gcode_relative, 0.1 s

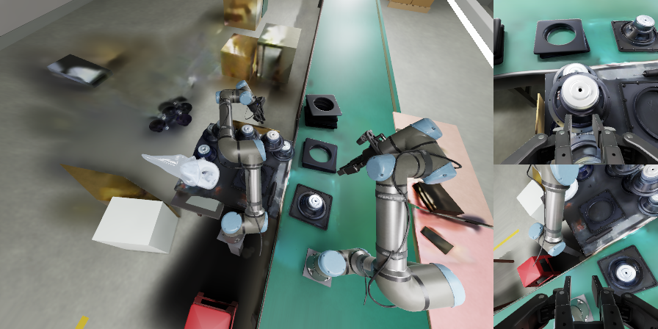R 279 -138 610, -13 48 -87, 87 -36 -33, 32. L 761 354 291, 0 -57 -82, -100 1 -1, 32. Camera -263 91 1304, 51 19 -84, 37 -93 1

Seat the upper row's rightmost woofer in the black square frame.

T1 G91 G1 X0.0 Y0.0 Z0.0 A0.0 B0.0 C0.0 S32.2
T2 G91 G1 X1.6 Y0.7 Z-31.2 A0.0 B-0.1 C0.0 S32.4
